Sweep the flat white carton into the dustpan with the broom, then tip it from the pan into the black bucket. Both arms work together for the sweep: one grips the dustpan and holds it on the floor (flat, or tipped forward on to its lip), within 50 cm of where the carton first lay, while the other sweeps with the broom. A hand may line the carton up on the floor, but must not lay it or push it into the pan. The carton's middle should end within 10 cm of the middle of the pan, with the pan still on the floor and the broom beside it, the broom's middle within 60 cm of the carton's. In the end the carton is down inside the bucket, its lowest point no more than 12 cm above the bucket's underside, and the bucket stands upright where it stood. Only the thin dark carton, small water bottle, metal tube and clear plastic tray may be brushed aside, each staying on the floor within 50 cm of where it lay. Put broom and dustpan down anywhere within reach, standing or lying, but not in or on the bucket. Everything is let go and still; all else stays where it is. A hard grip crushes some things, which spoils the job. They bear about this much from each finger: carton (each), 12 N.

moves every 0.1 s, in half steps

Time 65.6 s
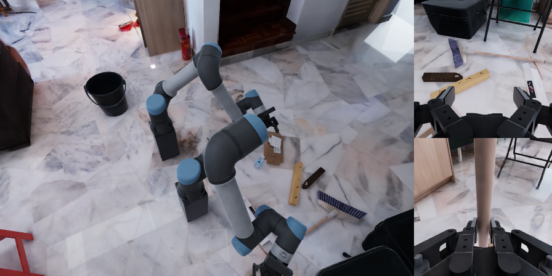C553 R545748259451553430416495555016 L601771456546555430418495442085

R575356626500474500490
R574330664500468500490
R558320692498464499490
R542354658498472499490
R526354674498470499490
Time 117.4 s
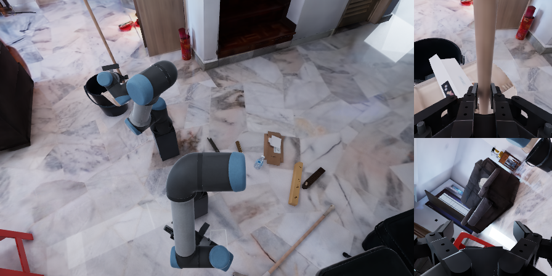C553 R454754324414491550522583551085 L361730547495561579598489515017

L491500492500494497490
L495500496
hold
hold
hold
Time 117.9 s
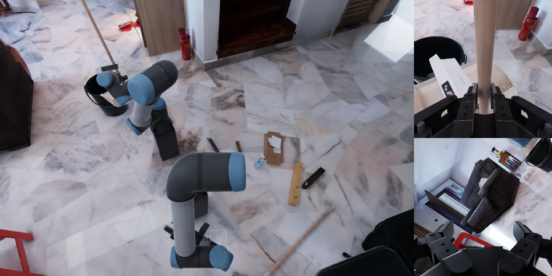C553 R454754324414491550522583551085 L360730547494562579598488517017

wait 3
L498496506
L487490515497500497490
L470482530494498492490
L450470547490496484490
L431460567485494477490
L412452586480492470490
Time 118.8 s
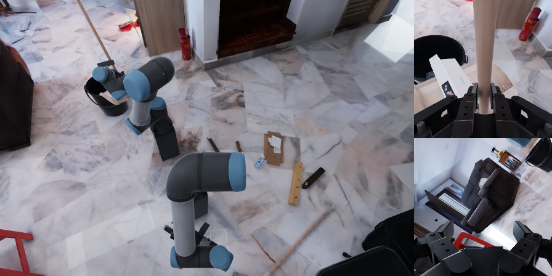C553 R454754324414491550522583551085 L355727552496565576597483519017

L398444602477490465490
L385440618474488460490
L379440628471486457490
L374442637468486455490
L376446641465484455490
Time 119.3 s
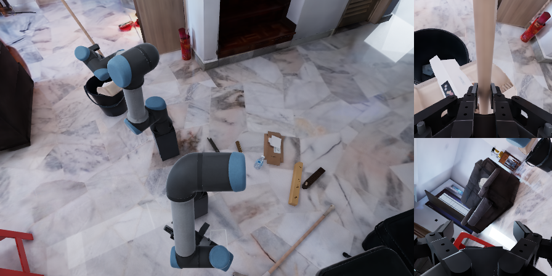C553 R454754324414491550522583551085 L337718569506574567590467529017

L379450644462484455490
L384458641459484455490
L394464636461484457490
L405472629459484458490
L417480618461484462490
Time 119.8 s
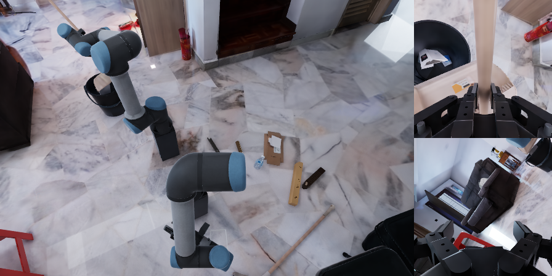C553 R454754324414491550522583551085 L320712590520583552577454544017

L430486605463486466490
L441492592468488470490
L454496576471490476490
L464500561476492479490
L475502545483494486490
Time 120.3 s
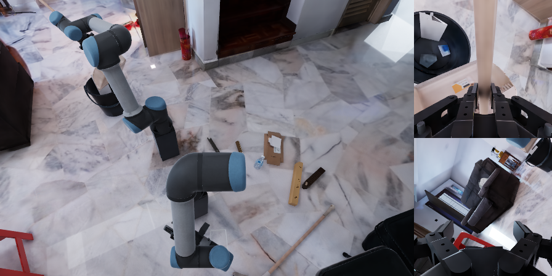C553 R454754324414491550522583551085 L311710603530587540567452556017

L487502528489496491490
L493502518494498495490
L498502509
L500502506
L502502504
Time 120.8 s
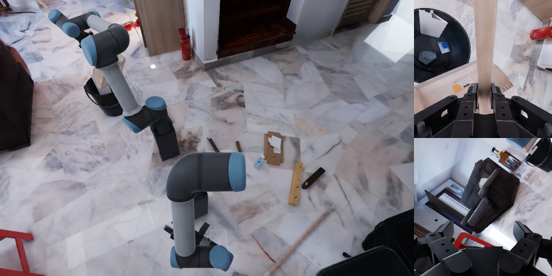C553 R454754324414491550522583551085 L310710605532587537564451559017

L503502503
L502502501
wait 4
L508500506500504503490
L529502524507512511490
L561502551515526520490
L603502579525542532490
L643498600535556542490
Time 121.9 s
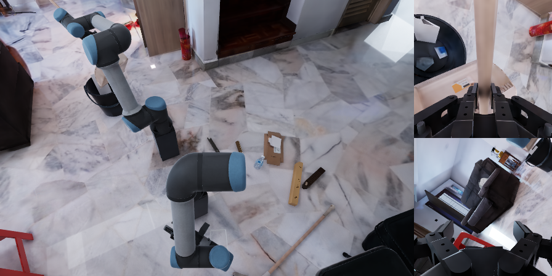C553 R454754324414491550522583551085 L316711611529588538573454550017

L681496611543568552490
L710492611549576557490
L727490600552578557490
L729486582553576555490
L715484561550570550490
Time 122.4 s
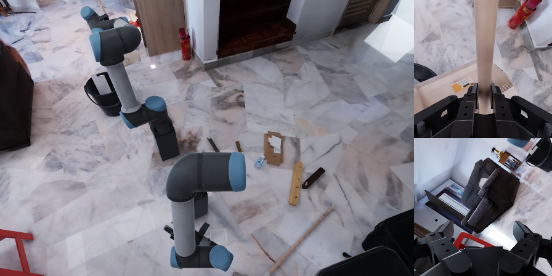C553 R454754324414491550522583551085 L346710628522584549595471508017

L687484542545560543490
L643486523535544532490
L593490510524530521490
L554494504514516512490
L528496500508508506490
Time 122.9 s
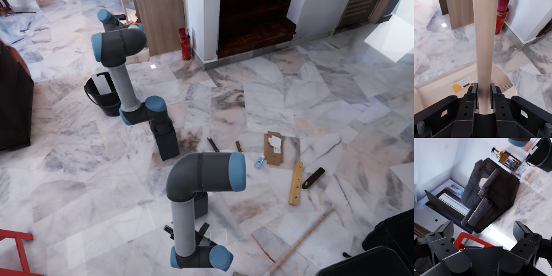C553 R454754324414491550522583551085 L366709632521579558598486483017

L513496497503504503490
L505498497
L503498497
L503498497
hold
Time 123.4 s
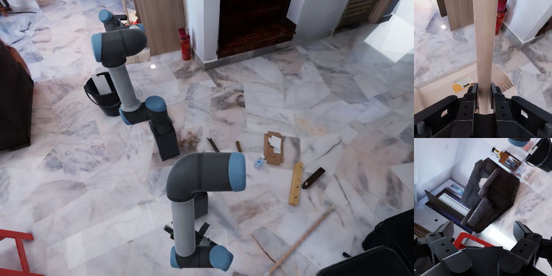C553 R454754324414491550522583551085 L367708632521578559598487482017

hold
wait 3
L500506506
L502526520503504500490
L505556541504508498490
L511594564507514498490
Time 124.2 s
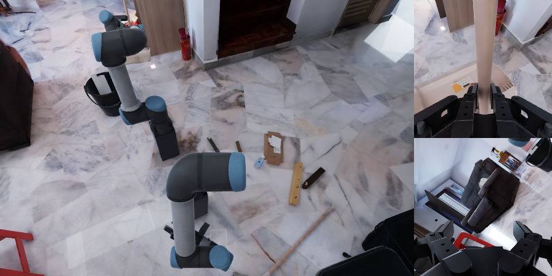C553 R454754324414491550522583551085 L368711634522577559597488480017

L519636584508520496490
L527676596511526496490
L537714599514532496490
L546746594515536494490
L540698568512528495490
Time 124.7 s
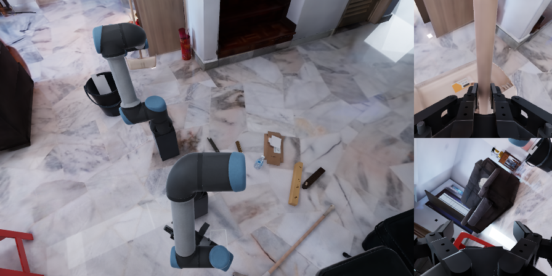C553 R454754324414491550522583551085 L372736648532573561593487466017

L549716554514530496490
L557732538515532494490
L571758521518536494490
L559710511514528496490
L566718490517530496490
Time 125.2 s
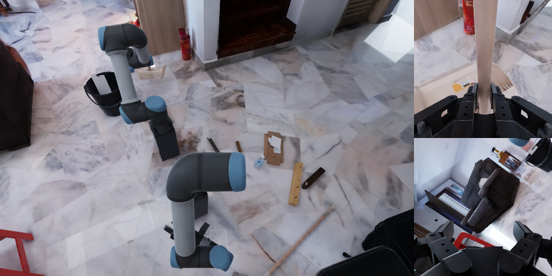C553 R454754324414491550522583551085 L380769654543567560586489451017

L573720470517530496490
L581728450517532496490
L585728433518532494490
L584712422517530496490
L577684418517526496490
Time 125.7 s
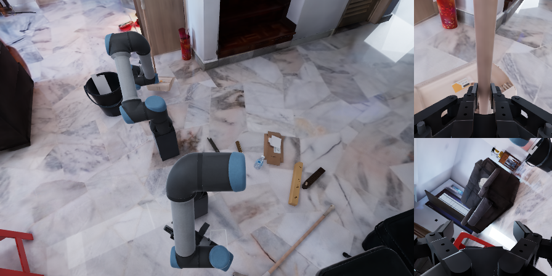C553 R454754324414491550522583551085 L392801647554560558577492437017

L564648423514522496490
L547608438510516498490
L530572458505510497490
L518544473501506498490
L510526485
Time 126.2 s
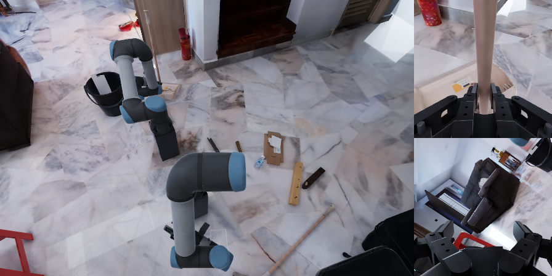C553 R454754324414491550522583551085 L399816639560556557572495430017

L505516491
L502510494
L501508496
L503506497
L501504498
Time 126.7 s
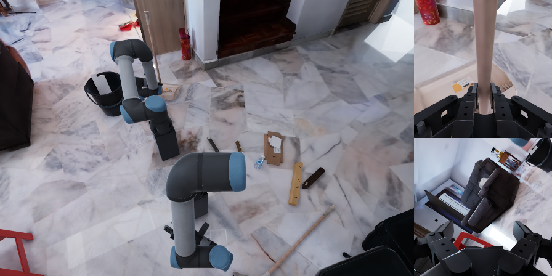C553 R454754324414491550522583551085 L399817638560557556571494430017

hold
hold
hold
hold
L499500502500500500540
L499500502500500500540
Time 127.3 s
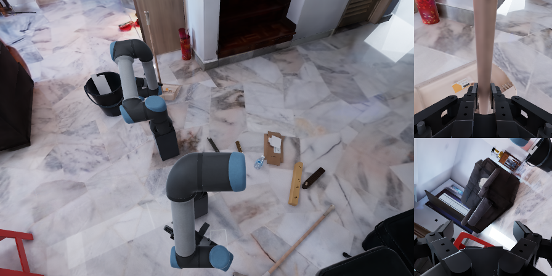C553 R454754324414491550522583551085 L399818638560557556571494430017

L499500502500500500540
L499500502502500501540
L499500502502500501540
L500500500502500501540
L500500500500500500531
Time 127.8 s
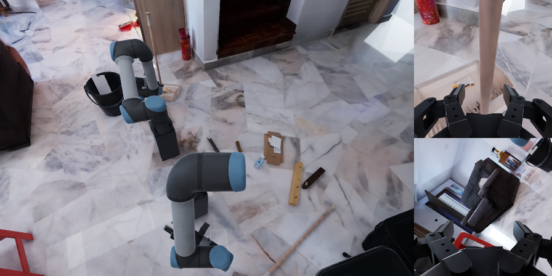C553 R454754324414491550522583551085 L399818638560557556571494430059

L500500500500500500528
L500500500500500500524
L500500500500500500512
hold
hold
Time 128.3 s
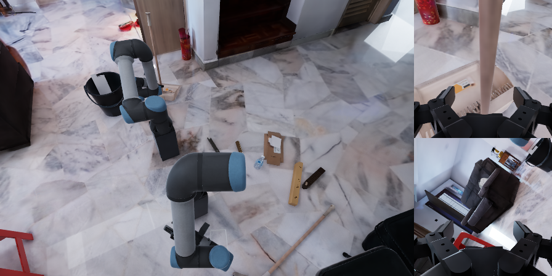C553 R454754324414491550522583551085 L399818638560557557571494430085

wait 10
L465470473
L408416420
L382388388
L396398400
L427424425
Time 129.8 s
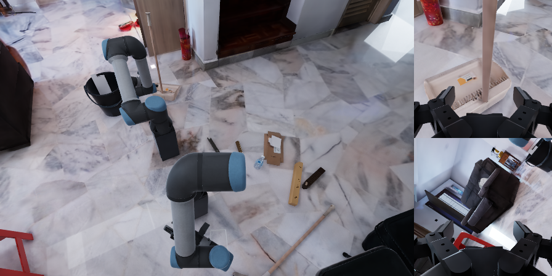C553 R454754324414491550522583551085 L388808628560557556571494430085

L458454454
L478476476
L489486488
L494492495
hold
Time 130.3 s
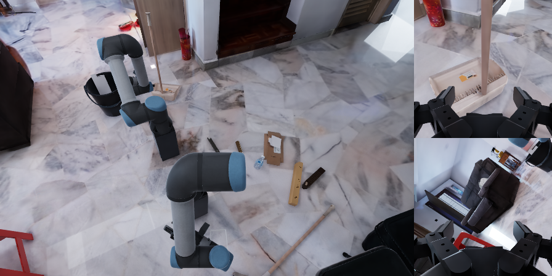C553 R454754324414491550522583551085 L384803624560557556571494430085

hold
L505502504
L505504504
L505504504
L503504503
L503504503
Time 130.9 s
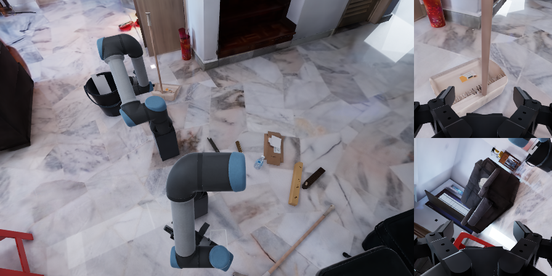C553 R454754324414491550522583551085 L384803624560557557571495430085

L502504501
hold
hold
hold
hold
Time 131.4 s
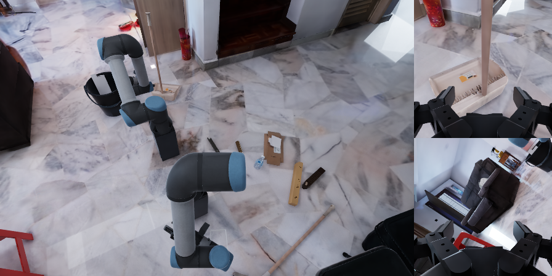C553 R454754324414491550522583551085 L384803624560557557571494430085

hold
hold
hold
hold
hold
